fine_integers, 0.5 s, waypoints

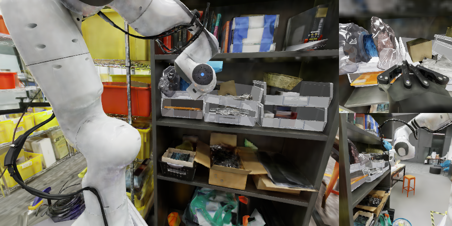R 605 83 206, 84 49 -22, 49 -87 -6, 4. Camera -100 -380 289, 65 71 -27, 74 -67 1
60496,8254,20557,-21522,-5104,-16864,424

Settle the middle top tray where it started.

60462,8144,20564,-21566,-5097,-16861,2033
